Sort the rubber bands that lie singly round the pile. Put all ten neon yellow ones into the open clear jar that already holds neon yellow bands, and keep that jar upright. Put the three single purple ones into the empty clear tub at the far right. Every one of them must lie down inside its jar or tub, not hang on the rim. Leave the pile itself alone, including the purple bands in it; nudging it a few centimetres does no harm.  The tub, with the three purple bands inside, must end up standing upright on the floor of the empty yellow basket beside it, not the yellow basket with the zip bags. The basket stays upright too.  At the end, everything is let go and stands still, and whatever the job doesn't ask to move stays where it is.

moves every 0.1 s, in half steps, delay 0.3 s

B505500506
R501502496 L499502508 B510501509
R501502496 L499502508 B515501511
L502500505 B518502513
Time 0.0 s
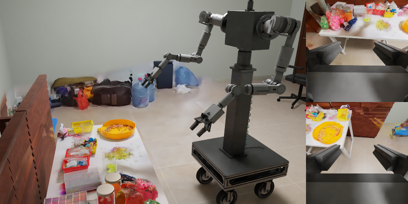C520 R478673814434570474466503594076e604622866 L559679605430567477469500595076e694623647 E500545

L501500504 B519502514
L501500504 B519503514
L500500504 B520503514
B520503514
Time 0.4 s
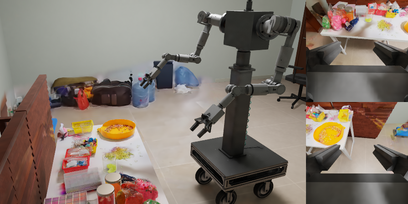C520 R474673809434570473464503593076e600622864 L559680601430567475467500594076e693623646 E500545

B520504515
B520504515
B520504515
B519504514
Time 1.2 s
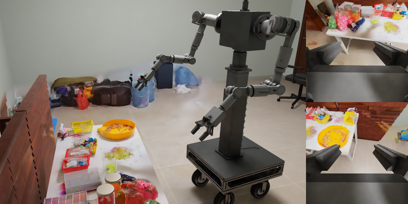C520 R464673793436570469459503591076e587622855 L560680590432567472462500592076e691623642 E500545

B520504515
B520504515
B520504515
B520503514
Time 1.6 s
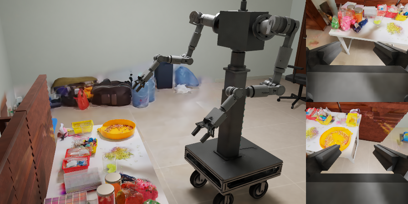C520 R459673784437570467456503590076e580622850 L561680584432567470459500591076e690623640 E500545

B520503514
B520503514
B520504514
B520504514
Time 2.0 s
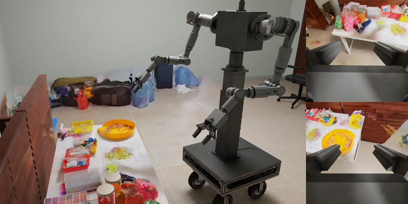C520 R454673776438570466454503589076e573622845 L561680579433567468457500590076e689623638 E500545

B519504515
B519503515
B519503515
B520503514
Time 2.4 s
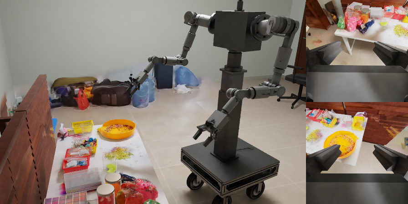C520 R450673768439570464452503588076e567622840 L562680573434567466454500589076e688623636 E500545

B520503514
B520504514
B520504514
B520504515
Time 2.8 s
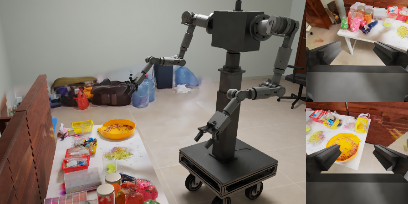C520 R446673761440570463450503586076e562622835 L563680569435567465452500588076e688623634 E500545

B520503515
B520503515
B520503514
B520503514
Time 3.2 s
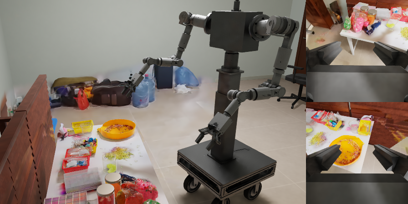C520 R442673752441570461447503585076e556622829 L564680563436567463450500587076e687623632 E500545

B520503515
B520503515
B520503515
B520504515
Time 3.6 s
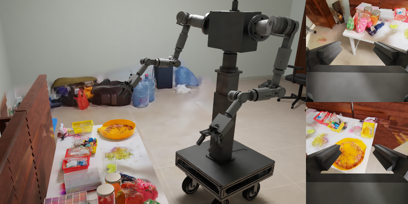C520 R438673744442570460445503584076e550622824 L565680558437567461448500585076e686623630 E500545

B520504514
B520504514
B520503514
B520503514
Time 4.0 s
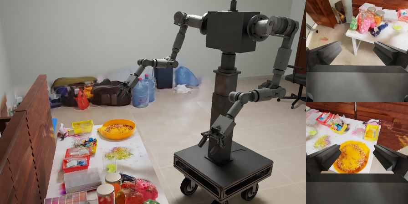C520 R435673735443570458443503582076e544622818 L567680553438567460446500584076e686623628 E500545

B520503515
B520503515
B520503514
B520503514
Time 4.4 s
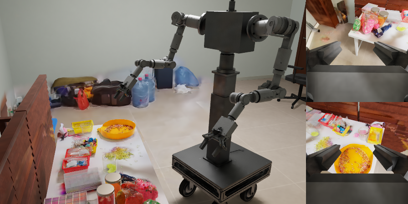C520 R431673726444570457441503581076e539622812 L568680547439567458443500582076e685623626 E500545

B520503514
B520503514
B520503515
B520503515
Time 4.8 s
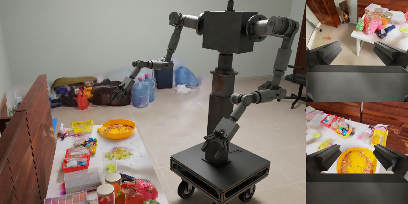C520 R428673716445570455439503579076e533622805 L570680542440567456441500581076e684623624 E500545

B520503515
B520503514
B520504514
B520504514
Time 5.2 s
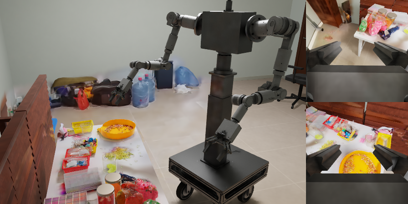C520 R425673707446570453436503577076e528622799 L572680537442567455439500579076e684623622 E500545

B520503514
B520503515
B520503515
B520503515
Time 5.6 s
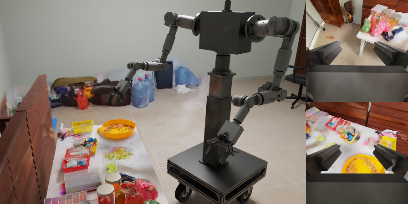C520 R423673698448570452434503575076e523622793 L573680531443567453437500578076e684623619 E500545

B520503514
B520503514
B520503514
B520503514
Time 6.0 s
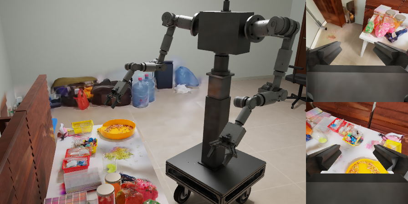C520 R421673690449570451433503574076e518622787 L575680527444567452435500576076e683623617 E500545

B520503515
B520503515
B520503515
B520503514
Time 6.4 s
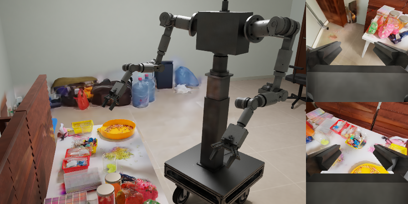C520 R419673681450570450431503572076e514622780 L577680522445567450433500574076e683623615 E500545

B520503514
B520503514
B520503514
B520503515
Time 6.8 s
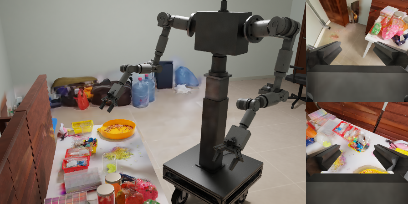C520 R417673672451570448429503570076e509622774 L580680517446567449431500572076e683623613 E500545

B521503515
B521503515
B521503514
B520503514
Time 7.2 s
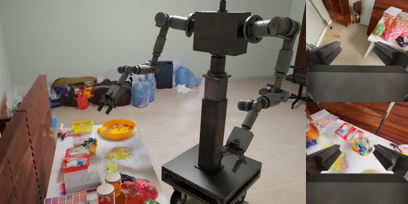C520 R415673663453570447427503568076e505622767 L582680512448567447429500571076e683623611 E500545

B520503514
B520503514
B520503515
B520503515
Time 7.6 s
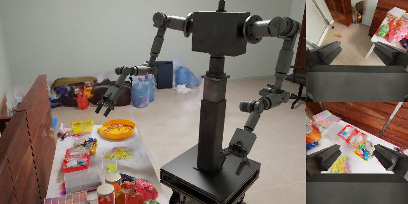C520 R414673653454570446425503566076e501622760 L585680507449567446427500569076e683623609 E500545

B520503514
B520503514
B520503514
B520502515
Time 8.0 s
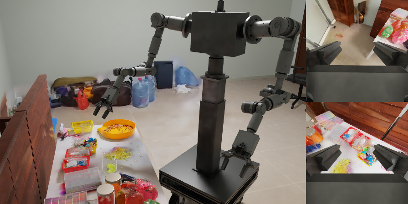C520 R413673643456570444423503564076e496622752 L588680502451567445425500567076e683623606 E500545

B521502515
B521502515
B521503514
B520503514
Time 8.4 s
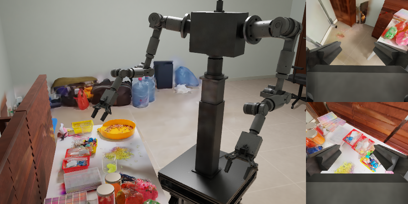C520 R412673633457570443422503562076e493622745 L591680497452567443424500565076e683623604 E500545

B520503514
B520503515
B520503515
B520503515
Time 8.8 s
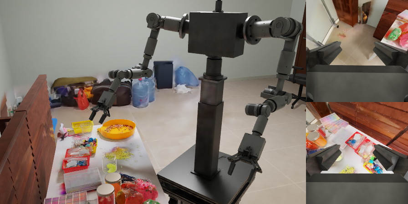C520 R411673625459570442420503560076e489622738 L593680493454567442422500563076e683623602 E500545

B521503515
B521502514
B521502514
B520502514
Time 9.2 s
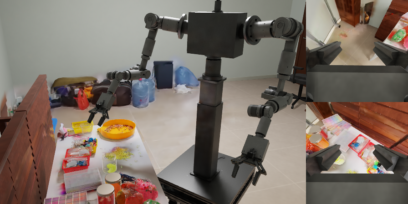C520 R411673616460570441419503558076e486622731 L596680489455567441421500561076e683623600 E500545

B520503514
B520503515
B520503515
B521503515
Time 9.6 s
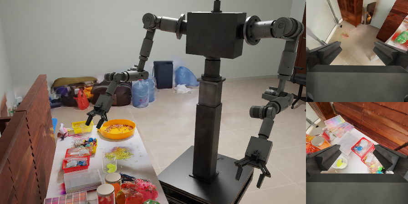C520 R411673606462570440417503556076e483622723 L599680484457567440419500559076e683623598 E500545

B521502514
B521502514
B520502514
B520503514
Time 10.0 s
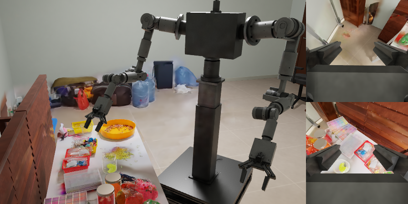C520 R411673597463570439416503554076e480622716 L603680480458567439417500556076e683623595 E500545

B520503515
B520503515
B521502515
B521502514
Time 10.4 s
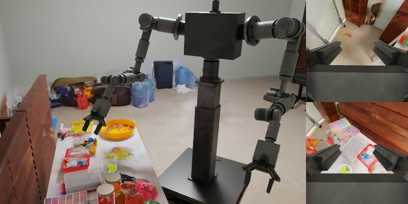C520 R411673586465570438414503551076e477622707 L606680475460567438416500554076e684623593 E500545

B521502514
B520503514
B520503514
B520503515
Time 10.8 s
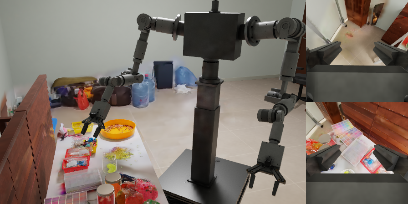C520 R412673578467570437413503549076e474622701 L609680471462567437415500552076e684623591 E500545

B520502515
B521502515
B521502514
B521502514
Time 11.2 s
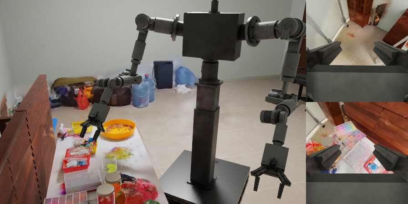C520 R413673569468570436412503547076e472622693 L613680467463567436413500550076e685623589 E500545

B516502511
B510501507
B506501504
hold
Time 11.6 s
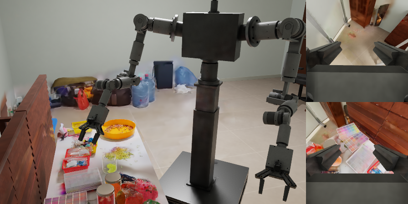C520 R414673560470570436411503545076e470622686 L617680463465567435412500547076e685623587 E500545

hold
hold
hold
hold
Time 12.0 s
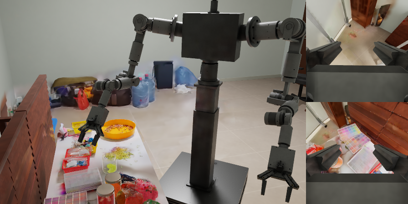C520 R414673558470570436410503544076e470622684 L618680462465567435412500547076e685623586 E500545

R512504514500498500460
R523506529503496501460
R542520557517470507470
R561532577529442512490
R555536578535430516505
R551536571539424519500
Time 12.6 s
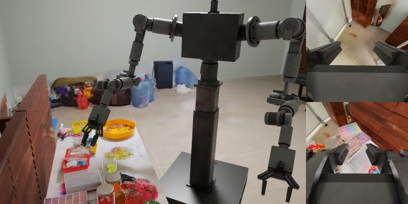C520 R421675563476573436406498533029e466621689 L618680462466567434412500547076e685623586 E500545

R544536565539422519500
R544536561538422517500
R542536557539422519500
R543538559540422518500
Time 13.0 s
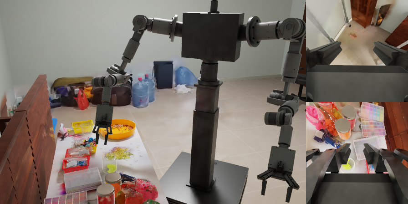C520 R435685581500590456408483465032e447616692 L618680462465567435412500547076e685623586 E500545

R544544561540422518500
R546550560539422519500
R542550553527442513500
R537550546518464509500
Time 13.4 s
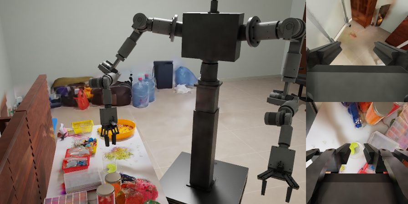C520 R443693593505598483443489419032e439612684 L618680462465567435412500547076e685623586 E500545

R525540532509482504500
R513526516
R505514506
R501504502
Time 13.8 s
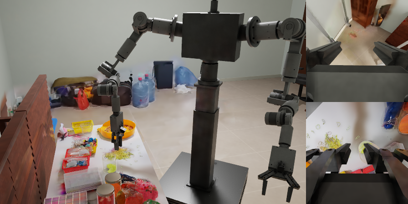C520 R452703603501600499472499404032e440612678 L618680462466567434412500547076e685623586 E500545

hold
hold
R501518497500498500500
R504534494500494500500
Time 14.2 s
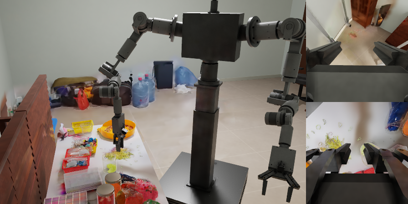C520 R452704603501600499472499404033e441613678 L618680462466567434412500547076e685623586 E500545

R508568489500478500500
R509596487500464500500
R506590490500472500500
R504576491500480500500
R504552496500490500500
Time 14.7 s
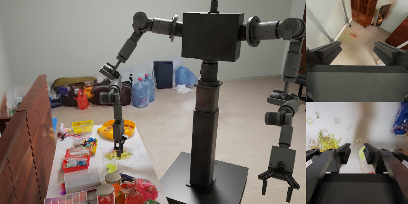C520 R452721602500600500490500400033e444614675 L618680462466567434412500547076e685623586 E500545

R504530498
R500514500
hold
hold
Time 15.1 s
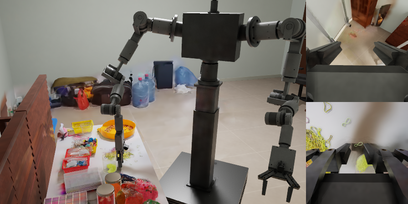C520 R453731601500600500497500400033e448615671 L618680462466567434412500547076e685623586 E500545

hold
R502500499500500500493
R505502497500500500493
R507504496500500500495
R505502497
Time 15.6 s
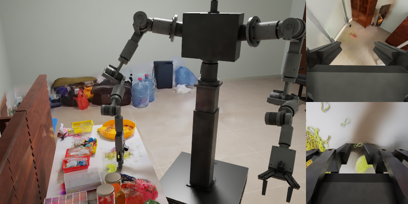C520 R453731601500600499497499400031e448615671 L618680462466567434412500547076e685623586 E500545

R502504499
R500506500
R500504500
R500502500
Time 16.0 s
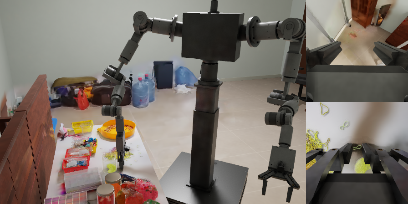C520 R454732600501600499497499400025e449615670 L618680462466567434412500547076e685623586 E500545

R500504500
R500504500
R500504500
R500504500
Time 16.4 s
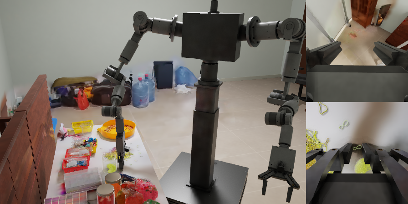C520 R454733600501600499497499400025e449615670 L618680462466567434412500547076e685623586 E500545

R502504499
R500500500
R500500500
hold
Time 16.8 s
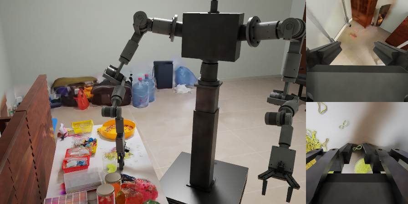C520 R454733600501600500496500400026e450615670 L618680462466567434412500547076e685623586 E500545

R500500500
R500496500
hold
R500502500
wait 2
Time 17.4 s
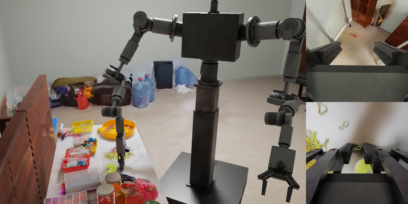C520 R455733600501600499497499400026e450615670 L618680462466567434412500547076e685623586 E500545

hold
hold
hold
R500502500
R500504500
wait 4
R500498500
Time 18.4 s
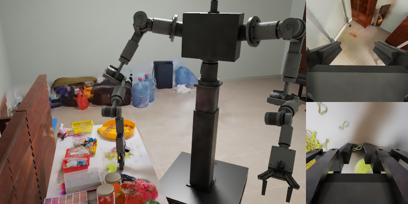C520 R454733600501600499496499400026e450615670 L618680462466567434412500547076e685623586 E500545

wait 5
R500500500501500502486
R500500500501500502486
R498500501500500500491
R500500500500500500495
R500500500500500500495
R500500500500500500495
R500496500500500500505
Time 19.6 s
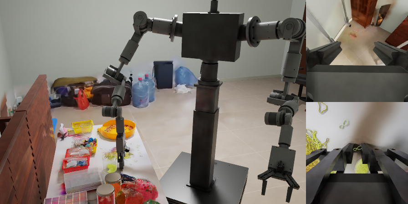C520 R454733600500600500497500400017e450615670 L618680462466567434412500547076e685623586 E500545

R500494500
R500484500
R500474500
R500484500
hold
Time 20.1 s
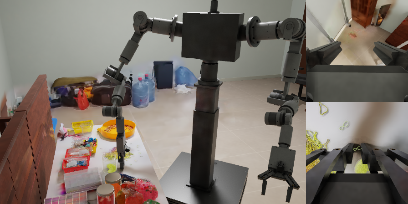C520 R455730600500600499497500400017e449615670 L618680462466567434412500547076e685623586 E500545

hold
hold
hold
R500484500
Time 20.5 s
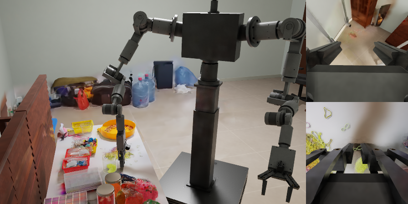C520 R455728600500600500497500400017e448615672 L618680462466567434412500547076e685623586 E500545

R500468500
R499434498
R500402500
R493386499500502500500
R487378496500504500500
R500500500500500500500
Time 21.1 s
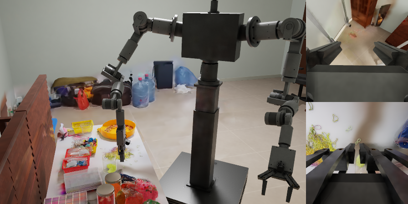C520 R455715600500600500497500400010e445614673 L618680462466567434412500547076e685623586 E500545

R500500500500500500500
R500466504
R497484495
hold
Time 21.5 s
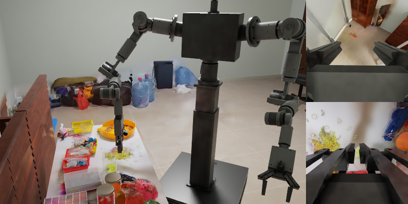C520 R455704602501600501495501400010e440612674 L618680462466567434412500547076e685623586 E500545

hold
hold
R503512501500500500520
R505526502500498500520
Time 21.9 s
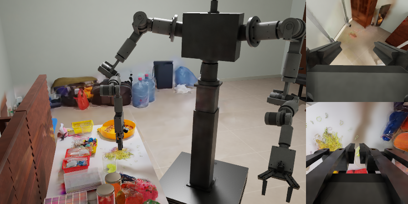C520 R453701599500600499495499400010e440612674 L618680462466567434412500547076e685623586 E500545

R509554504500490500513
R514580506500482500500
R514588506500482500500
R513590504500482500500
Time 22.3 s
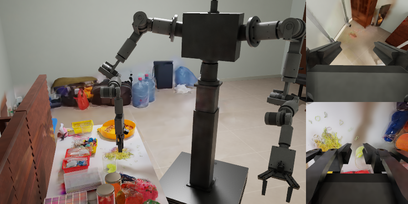C520 R455710600500600500500500400029e442613674 L618680462466567434412500547076e685623586 E500545

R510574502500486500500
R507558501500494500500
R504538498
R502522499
